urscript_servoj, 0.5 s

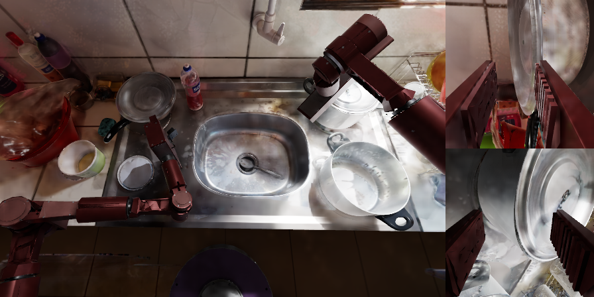R joints 33 90 -28 -41 89 88 -7, 766 -317 171, 36 -47 -81, 56 -58 59, 45. L joints -4 74 15 -97 -7 106 -21, 706 241 106, 87 45 -20, -17 -9 -98, 23. Base. Camera 388 -3 696, 37 2 -93, 4 -100 -1
servoj([0.5797, 1.5653, -0.4915, -0.7167, 1.5455, 1.5446, -0.1147]) # right
rq_move(132) # right
servoj([-0.0653, 1.2971, 0.2599, -1.6935, -0.1304, 1.8562, -0.3597]) # left
rq_move(190) # left
set_base([0.000, 0.000, 0.0000])

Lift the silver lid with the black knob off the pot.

servoj([-0.0899, 1.2302, -0.1501, -1.7710, -0.3720, 1.8272, -0.3313]) # left
rq_move(159) # left
set_base([0.000, 0.000, -0.0008])
